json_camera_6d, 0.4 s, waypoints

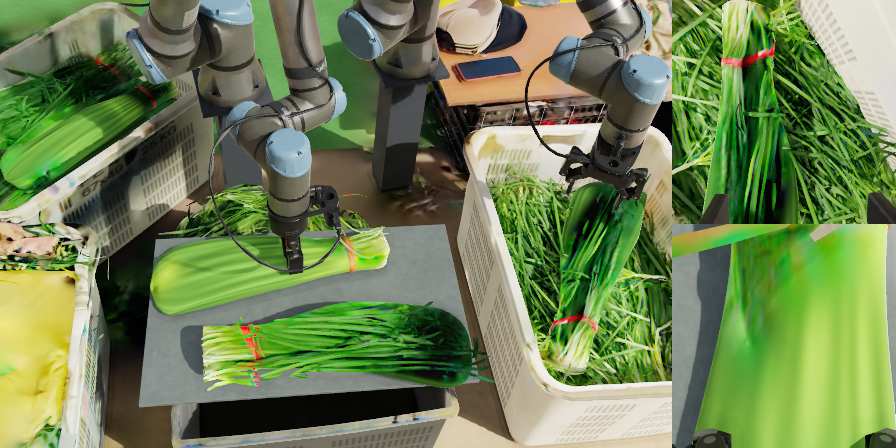R -91 75 1428, -2 66 75, 24 73 -64, 66. L 498 -48 1386, -3 63 77, -91 -34 25, 88. Camera 1481, 3 -63 -77
{"right": {"position": [-0.091, 0.075, 1.428], "rotation": [0.971, -0.165, 0.171, 0.237, 0.729, -0.642], "gripper": 0.066}, "left": {"position": [0.498, -0.048, 1.386], "rotation": [-0.417, 0.695, -0.586, -0.908, -0.338, 0.245], "gripper": 0.088}}

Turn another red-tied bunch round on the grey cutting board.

{"right": {"position": [-0.090, 0.064, 1.413], "rotation": [0.971, -0.164, 0.173, 0.237, 0.723, -0.649], "gripper": 0.026}, "left": {"position": [0.498, -0.048, 1.386], "rotation": [-0.417, 0.694, -0.587, -0.909, -0.339, 0.244], "gripper": 0.088}}
